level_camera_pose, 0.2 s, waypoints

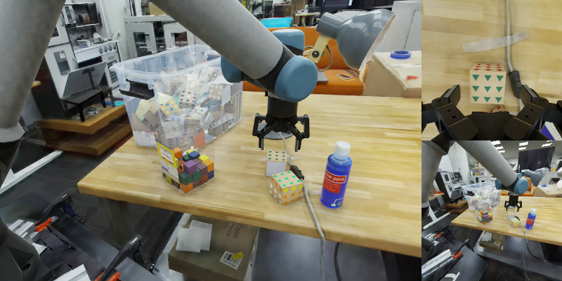R 168 378 626, 0 100 0, 98 0 -20, 85. Camera 458, -3 48 88, 100 6 0
R542595407500600500598500480085

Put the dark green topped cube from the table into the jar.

R542595406500600500598500480085
